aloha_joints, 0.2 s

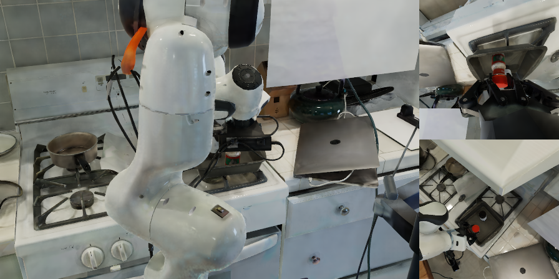R joints -35 7 28 -138 79 177 -89, 566 -136 122, 58 4 -81, -6 100 0, 42. Camera -571 -57 748, 88 -1 -48, -1 -100 0
[-0.615, 0.122, 0.484, -2.407, 1.379, 3.084, -1.554, 0.49]

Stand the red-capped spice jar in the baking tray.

[-0.625, 0.197, 0.494, -2.326, 1.459, 3.095, -1.664, 0.01]
